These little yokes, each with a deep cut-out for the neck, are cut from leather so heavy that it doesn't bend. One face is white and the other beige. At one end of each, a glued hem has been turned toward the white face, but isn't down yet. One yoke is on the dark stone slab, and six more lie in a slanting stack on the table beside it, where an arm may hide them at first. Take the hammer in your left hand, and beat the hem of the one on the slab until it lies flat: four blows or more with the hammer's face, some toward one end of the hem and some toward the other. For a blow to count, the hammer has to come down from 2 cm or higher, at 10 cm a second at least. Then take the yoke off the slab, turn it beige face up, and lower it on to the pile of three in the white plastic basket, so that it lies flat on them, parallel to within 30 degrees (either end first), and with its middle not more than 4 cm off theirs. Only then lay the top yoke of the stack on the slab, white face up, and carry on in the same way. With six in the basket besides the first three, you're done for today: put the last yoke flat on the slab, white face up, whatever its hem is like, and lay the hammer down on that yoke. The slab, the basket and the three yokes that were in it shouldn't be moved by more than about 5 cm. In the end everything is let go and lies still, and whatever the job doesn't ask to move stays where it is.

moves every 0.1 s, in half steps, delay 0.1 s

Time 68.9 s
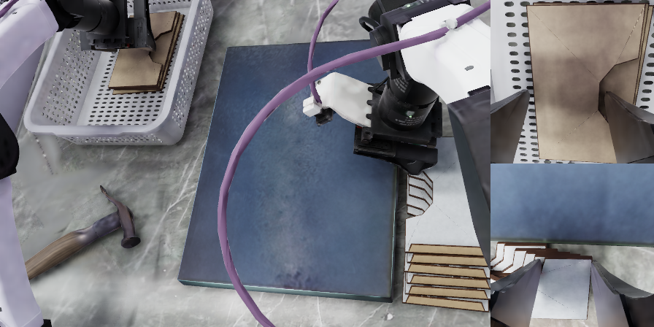C557 R508666340469595502515502599050 L397666417506583556599504484076

R507496526 L499444498
R508490536 L499424494
R508476539 L497410481
R507462542506498499490 L495406471
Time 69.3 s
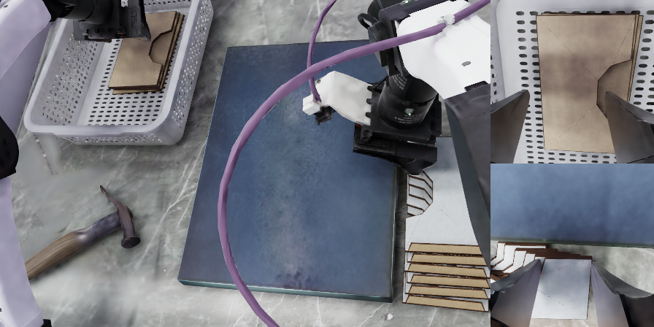C557 R508667340470595498515506599050 L397656419506581558599505484076

R506454540511498499490 L495424466494500501500
R488442545513496500490 L493430463492500502500
R470434541513492500490 L493436458490500503500
R461432533511490499490 L493444458489500501500
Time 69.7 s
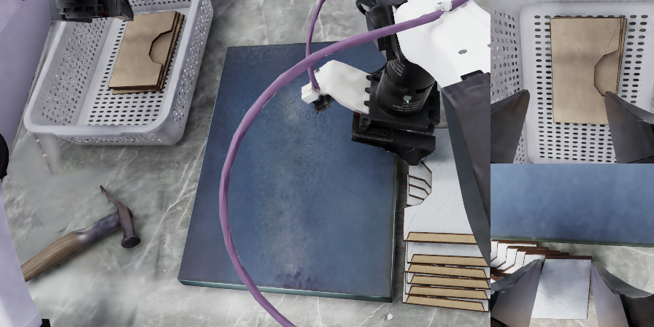C557 R507664345469595500515504599050 L396642416506580559599505484076

R440442524506490499490 L495464466492502502500
R422454515504488498490 L496484475492502502500
R410462515501488497490 L498504483492502502500
R406466515501490497490 L496514489492500502500
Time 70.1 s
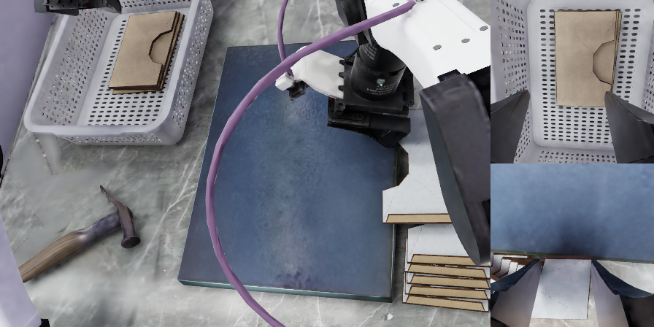C557 R497661349469595500508503600050 L396635413506581559599505484076

R408462516504494498490 L498514492492500502500
R410460515504494498490 L497512495494500501500
R439460508 L498512496
R439466510504496498490 L499516498
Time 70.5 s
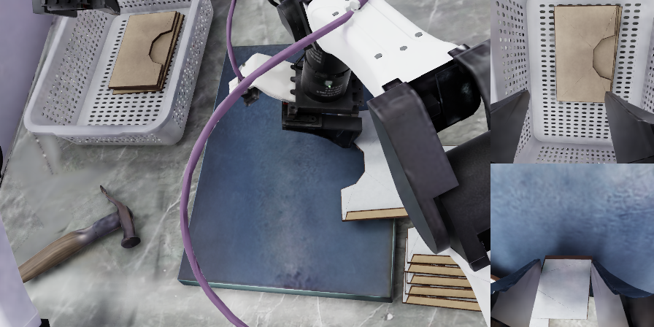C557 R482661352469595498502503600050 L396634412506581558599505484076

R445472507 L499518498
R440474512504496498490 L500518500
R449472507504496498490 L499516503
R464478501 L499516503
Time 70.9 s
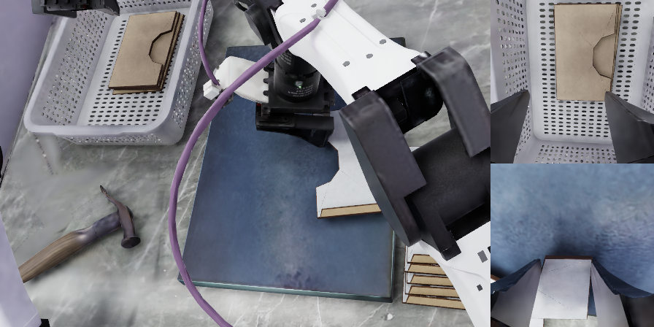C557 R474663353470595497500503600050 L396635412505582557599505484076

R479482500504498498490 L499516503
R486486503506500499490 L501512502
R487486505506498499490 L501506502
R483488507507498501490
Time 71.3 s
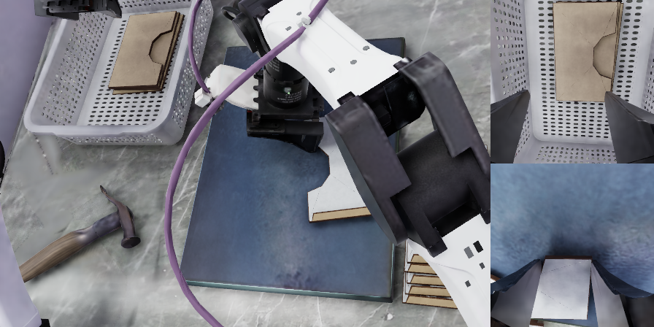C557 R473665353470595496499504600050 L396637412505583556599505484076

R484488504507498501490
R486490503507498501490
R488494502507498501490
R488500502507498501490
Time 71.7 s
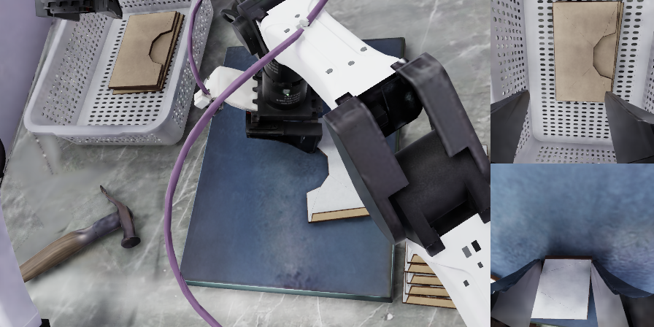C557 R472666353470595496499504600050 L396637412505583556599505484076

R488500502507498501490
R488500502
R488500502
R488500502
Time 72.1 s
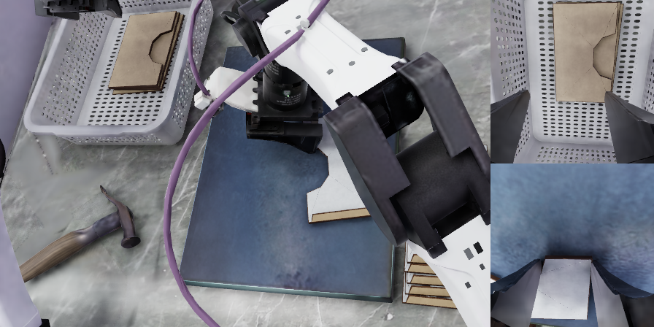C557 R472666353470595497499503600050 L396637412505583556599505484076

R488498502
R488498502
R488498502
R488498502
R488498502
R488500502
R488498502
R488498502
R488498502
R488498502
R492498502504498500523 L497498474499508498486
R498498501504498500523 L494492451498514496486
R496498502504498500522 L492488422497520495490
